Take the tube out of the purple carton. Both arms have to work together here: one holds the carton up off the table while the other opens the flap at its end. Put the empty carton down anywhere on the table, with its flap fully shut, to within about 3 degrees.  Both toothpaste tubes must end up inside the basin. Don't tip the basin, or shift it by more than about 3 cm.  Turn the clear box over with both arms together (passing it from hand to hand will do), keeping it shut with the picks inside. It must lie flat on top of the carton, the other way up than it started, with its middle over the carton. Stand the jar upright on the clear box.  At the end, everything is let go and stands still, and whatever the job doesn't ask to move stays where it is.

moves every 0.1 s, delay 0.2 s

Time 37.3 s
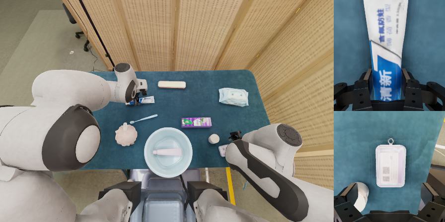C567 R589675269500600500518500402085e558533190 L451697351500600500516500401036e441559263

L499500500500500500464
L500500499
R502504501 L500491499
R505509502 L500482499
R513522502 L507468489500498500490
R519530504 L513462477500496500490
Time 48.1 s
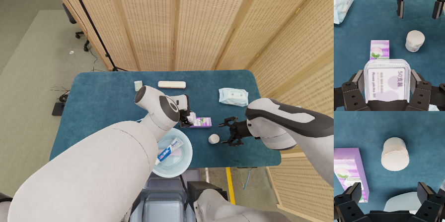C567 R576673287453588500501500400076e568533211 L537663308556583500500500400059e468543221

R503502497 L526525510499499532490
R499500498 L524526509499500531490
R501501498 L524527508500500530490
R501501498 L514527507500499516490
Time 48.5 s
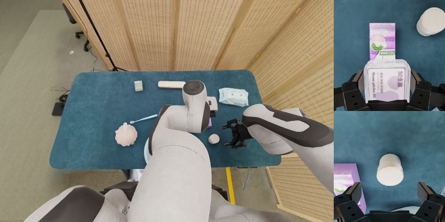C567 R578674286458591500500501400076e568533210 L548674310514599500500499400059e487555220

R501501498 L505525505500499505490
L496518503
L498513502
L504507499
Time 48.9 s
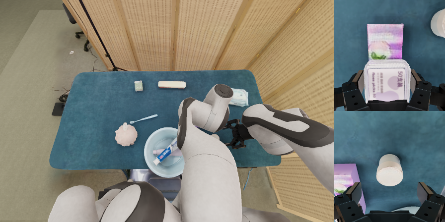C567 R578674285458591500500500400076e568533210 L550685312499600499501499400059e498568220

L503504501
L501502502500500499522
L500502501500500499522e498499504
L500502500500501500522
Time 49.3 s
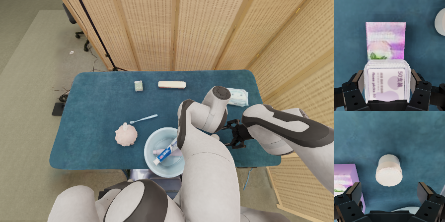C567 R578674285458591500500500400076e568533210 L551687312499600500501500400059e499569221

L500501500501501500515
L501499500501500500506
hold
hold
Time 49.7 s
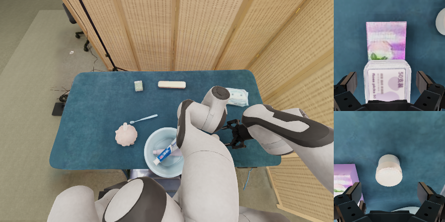C567 R578674285458591500501500400076e568533210 L551687312500600500501500400080e499569221

hold
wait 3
R497507500 L500491500
R494515500 L500482500
R487530501 L496461500
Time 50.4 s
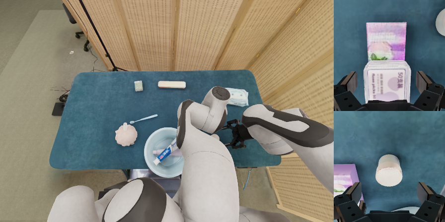C567 R578675285458591500501500400076e567534214 L552685312500600501501501400080e497566220

R483539502 L493448499
R484536502 L474450495
R489527503 L458462491
R494512504 L441475488e454459492
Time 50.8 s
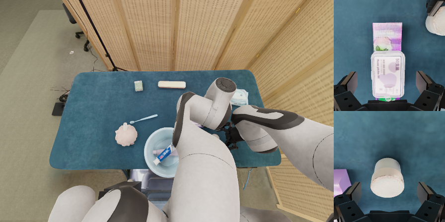C567 R573688284458591499501499400076e565535224 L548668312500600500501500400080e489558218

R497507501 L440475488e444459495
R499503500500500500460 L438474488
R499502501500500500460 L438474489
R500501501500500500460 L442476489
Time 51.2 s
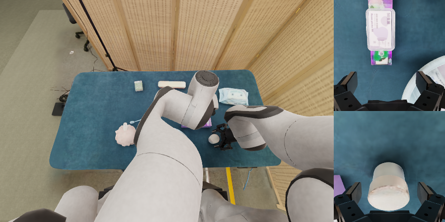C567 R571692285458591499501500400068e562538232 L520656307500600500501500400080e462541218

R499500501500500500460 L448478489
R499500500500501500460 L465485494
R500500500500501500460 L475488498
R500500500500500500460 L481492498e479500495
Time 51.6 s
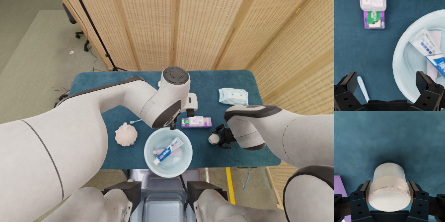C567 R571692285458591499501500400049e562538232 L504649303501600500501499400080e436535222

R500500500500500500460 L491496496e493499495
L494498500
L498499501
hold
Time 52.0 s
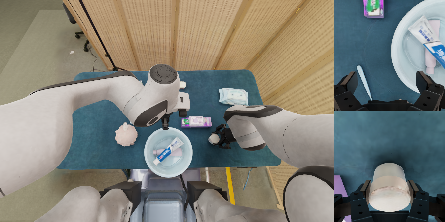C567 R571692285458591499501500400049e562538232 L499647303500600501501501400080e424535224

hold
hold
hold
hold
hold
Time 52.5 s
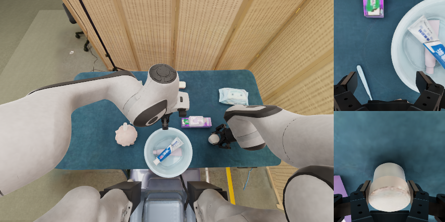C567 R571692285458591499501499400049e562538231 L499647303500600500501500400080e423535224

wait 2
R500491500
R500483500
R497463503
R494451504
R480457520
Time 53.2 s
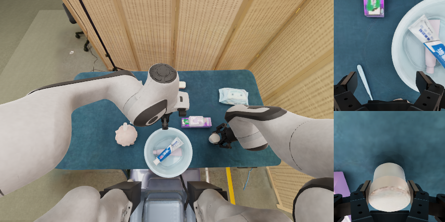C567 R570686286458591499500500400049e564536225 L499647303500600500501500400080e424535224

R469471533
R460484544
R459483546
R466484541
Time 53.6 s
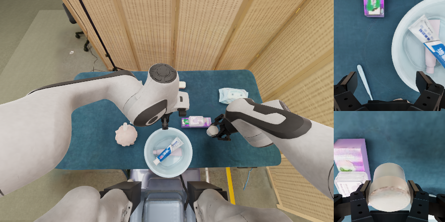C567 R559672298458591499501499400049e564533215 L499647303500600500501500400080e424535224

R470489537500501500490
R482508522
R493520508
R504522499
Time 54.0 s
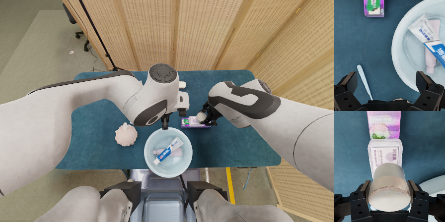C567 R545668312458591499500499400049e559535223 L499647303500600500501500400080e424535224

R502514501
R499504503
R500503501
R501501501500500500523
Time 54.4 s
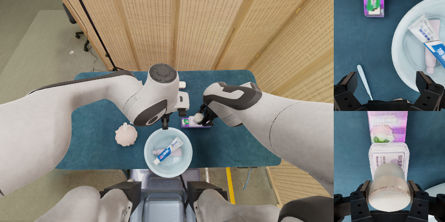C567 R546675312458591499500499400049e557537229 L499647303500600500501500400080e424535224

R501501501500500500523
R501500501500500500523
R500500501500500500517
R500499501501500500508
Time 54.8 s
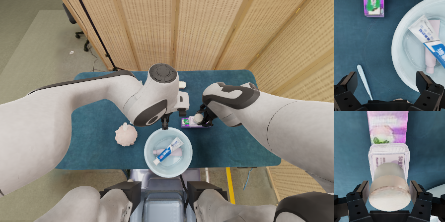C567 R546676312458591499500499400064e557537230 L499647303500600500501500400080e424535224

hold
hold
hold
hold
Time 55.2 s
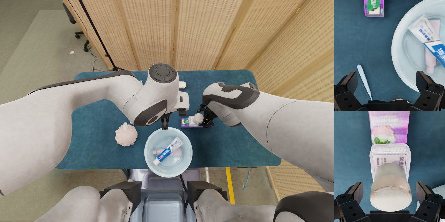C567 R546676312458591500500499400072e557537230 L499647303500600500501500400080e424535224

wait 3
R504492500
R508484500
R516466500
R521455499
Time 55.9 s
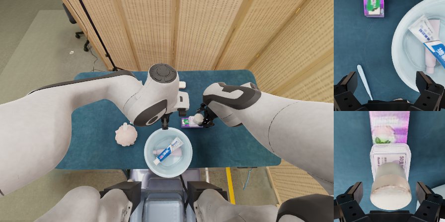C567 R548673312458591500500500400072e558536226 L499647303500600500501500400080e424535224

R519461499
R512475498
R504494499
hold
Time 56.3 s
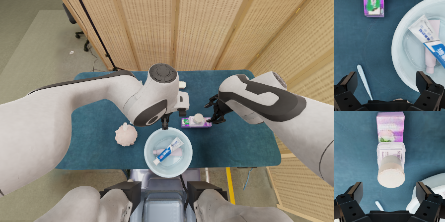C567 R555658312458591501500501400072e563533216 L499647303500600500501500400080e424535224

hold
hold
hold
hold
hold
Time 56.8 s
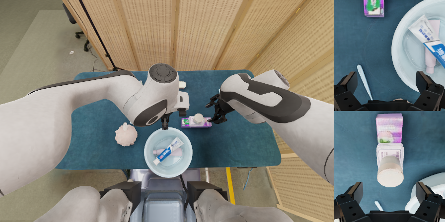C567 R555658312458591500500500400072e563533215 L499647303500600500501500400080e424535224

hold
hold
hold
hold
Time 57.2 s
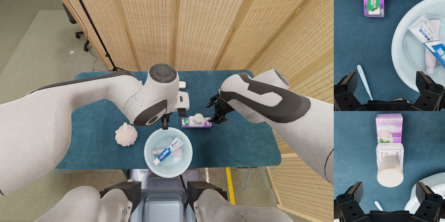C567 R555658312458591500500500400072e563533215 L499647303500600500501500400080e424535224

hold
hold
hold
hold
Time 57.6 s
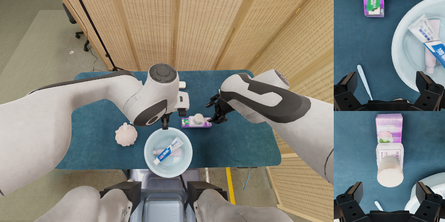C567 R555658312458591500500500400072e563533215 L499647303500600500501500400080e424535224

hold
hold
hold
hold
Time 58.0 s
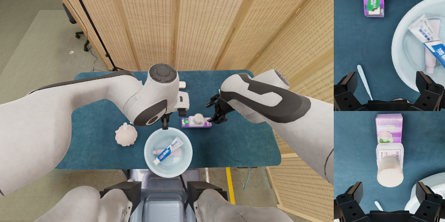C567 R555658312458591500500500400072e563533215 L499647303500600500501500400080e424535224

done
